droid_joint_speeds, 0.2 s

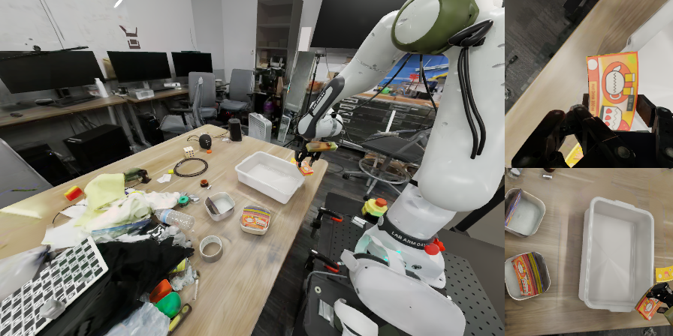R joints -20 17 -18 -140 10 156 5, 372 -310 131, 0 1 -100, 79 61 1, 57. Camera 276 507 657, 37 -72 -59, -87 -48 3

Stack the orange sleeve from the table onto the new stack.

[0.05, -0.02, -0.05, 0.03, -0.10, -0.06, 0.05, 0.11]
